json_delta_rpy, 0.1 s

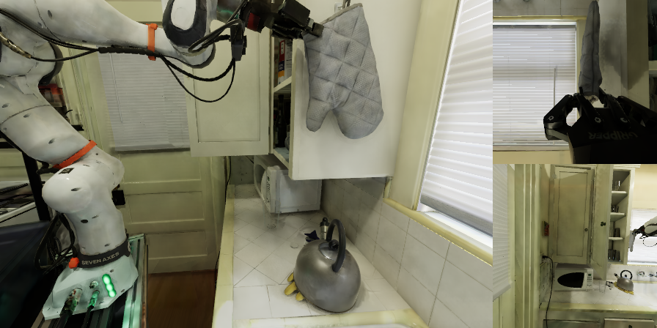R 525 -244 721, 88 -35 -32, 38 92 2, 40. Camera 166 -644 546, 41 88 -24, 91 -42 -2

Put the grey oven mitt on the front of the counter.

{"arm": {"position": {"x": -2.3, "y": -6.4, "z": -0.2}, "grip": 0.00}}
